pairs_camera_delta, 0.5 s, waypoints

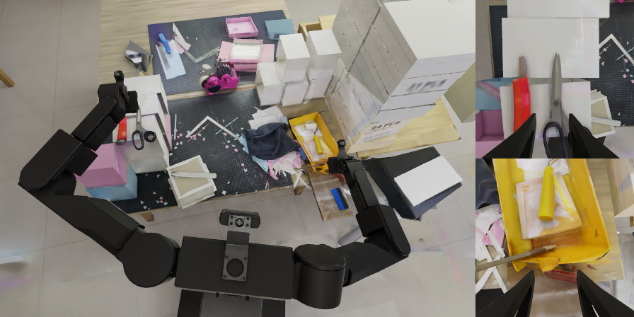R 427 19 1283, -8 -9 99, 99 -9 7, 44. L -391 -177 1044, -6 13 99, 99 -13 8, 34. Camera 1266, 2 -46 -89

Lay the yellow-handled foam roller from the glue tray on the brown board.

R: position x=-19 y=-49 z=+25 rotation rx=+0.8 ry=+0.3 rz=+0.3 grip=-1 | L: position x=+0 y=+0 z=+0 grip=+1
